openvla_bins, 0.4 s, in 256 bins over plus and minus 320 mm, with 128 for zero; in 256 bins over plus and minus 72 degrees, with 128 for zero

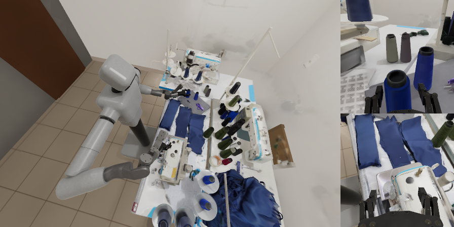R -35 184 792, 35 -21 91, 88 41 -24, 72. L 207 -239 1350, 95 -17 27, 29 82 -50, 62. Camera 1129, 0 -52 -86

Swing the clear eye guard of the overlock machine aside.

128 128 128 128 128 128 254 111 126 116 128 128 128 219
